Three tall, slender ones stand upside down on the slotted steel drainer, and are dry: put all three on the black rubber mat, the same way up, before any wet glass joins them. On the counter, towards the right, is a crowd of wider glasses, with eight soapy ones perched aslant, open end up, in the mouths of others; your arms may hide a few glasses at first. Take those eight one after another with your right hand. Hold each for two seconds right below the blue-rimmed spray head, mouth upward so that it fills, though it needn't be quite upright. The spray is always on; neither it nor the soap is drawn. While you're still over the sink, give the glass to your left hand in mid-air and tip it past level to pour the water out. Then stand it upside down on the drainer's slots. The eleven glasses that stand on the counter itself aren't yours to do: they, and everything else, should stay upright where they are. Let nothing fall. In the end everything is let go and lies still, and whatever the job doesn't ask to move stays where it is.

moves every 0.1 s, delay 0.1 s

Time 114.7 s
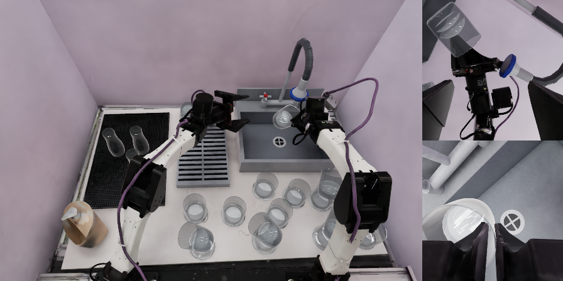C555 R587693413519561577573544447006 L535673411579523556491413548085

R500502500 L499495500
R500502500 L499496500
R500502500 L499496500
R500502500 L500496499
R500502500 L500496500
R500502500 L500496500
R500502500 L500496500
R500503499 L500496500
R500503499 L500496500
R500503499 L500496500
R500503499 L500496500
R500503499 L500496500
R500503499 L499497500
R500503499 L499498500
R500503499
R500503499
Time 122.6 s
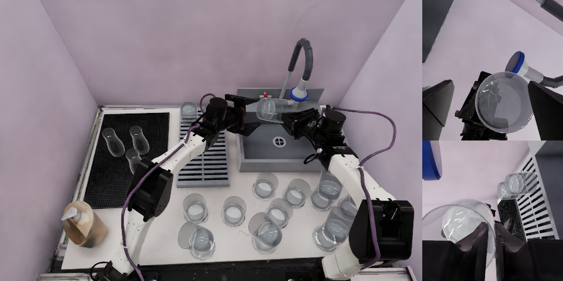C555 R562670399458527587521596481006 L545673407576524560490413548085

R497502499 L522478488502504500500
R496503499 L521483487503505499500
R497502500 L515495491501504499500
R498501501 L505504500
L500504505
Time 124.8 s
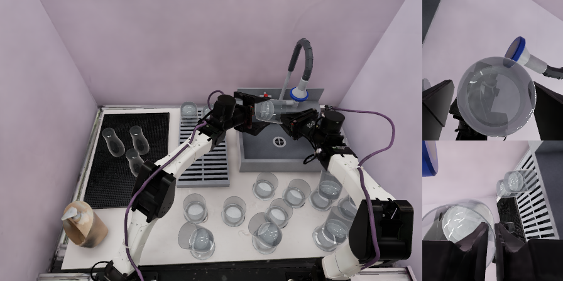C555 R561671398457527586521596481006 L551667403579523556492412547085

L500498499
L500498499500500500460
L500498499500500500460
L501499498500500501460
R501498501 L501501498500500501460
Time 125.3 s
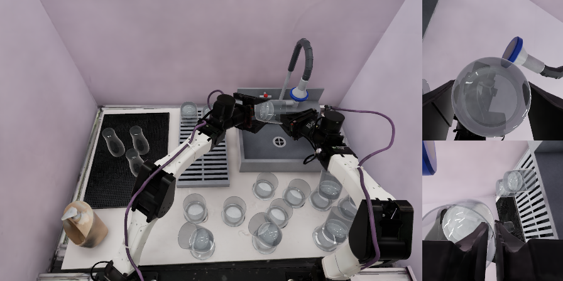C555 R561671398456527586522596481006 L551667403579522557491412546072

R501498501 L501500498500500501460
R501498501 L500501498500500501460
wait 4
R500498500500500500540
R500498500500500500540
R500499500500500500540
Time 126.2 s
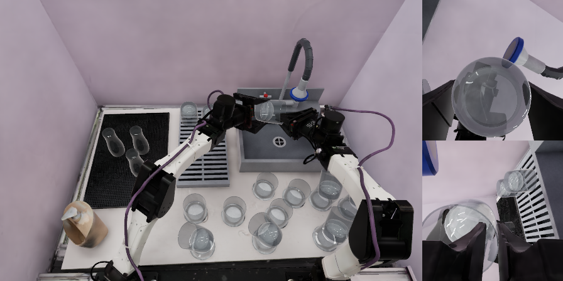C555 R561670399456526586521596482027 L551668403579524557493412547072

R501505499498500499511 L500490501
R501505499498500499507 L500488500503500498490
R501506499 L501487501503500497490
R500506499 L501486501503500497490
R500506499 L501487501503500497490
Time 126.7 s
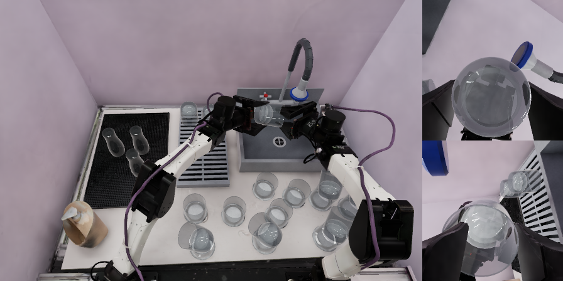C555 R561669399456525586521596483054 L551670403579527556495413549072

R500506499 L500487501503500497490
R501506499 L500487501503500497490
R501506499 L501487501503500497490
R502508497497500499500 L501488500503500498490
R504510496496501499500 L501488500503500498490
R510512489495501498500 L500489501502500498490
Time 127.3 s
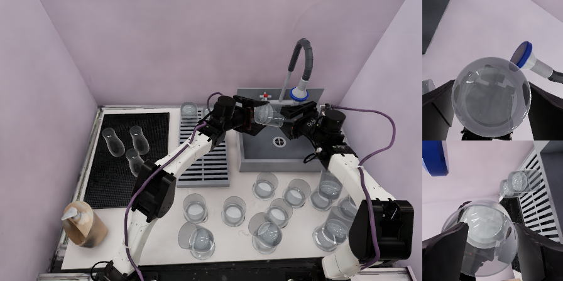C555 R561669399456526586521596482054 L551670403579526556494413549072

R517512483494501498500 L500489501502500498490
R526509474495501497500 L500492501
R530507466495501497500 L500496500
R525508463496500494500 L501500500502499502490
R518510464497500491500 L501502500503499504490
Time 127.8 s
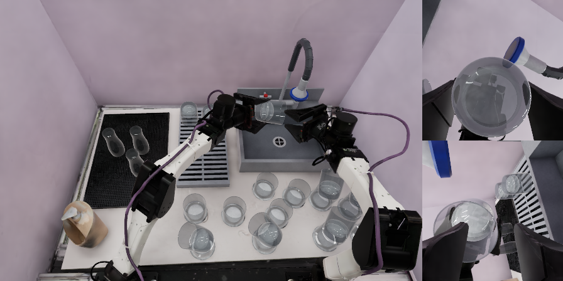C555 R569668394460528587523595479054 L551667403579523557493412546072

R512515468498501486500 L502503501508498509490
R510520471498502483500 L502504503512497514490
R513522473498504480500 L502507504515496519490
R516523475498505478500 L503513503516496522490
R518524476497506477500 L501521504515496525490
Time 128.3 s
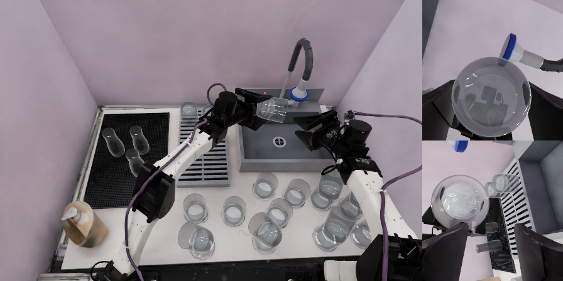C555 R574665384466530589538591484054 L552662404576521561499405533072

R519525476497506476500 L499528505514496528490
R520527475496507476531 L497531507514495529490
R520529474495507476531 L496533508513495530490
R521529473494506476522 L496538508512495531490
R522529473494506476500 L495541507511495532490
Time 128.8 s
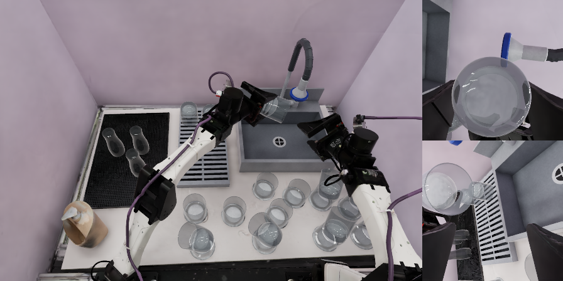C555 R580665376480534592560579484084 L552659404569522569522403509072

R522529472493506476500 L495545507510496532490
R522530471493506476500 L494550508509496533490
R522529470492506476500 L492550508508496534490
R522529470492505476500 L491549508508496535490
R522529470491505477500 L489547507508496535490
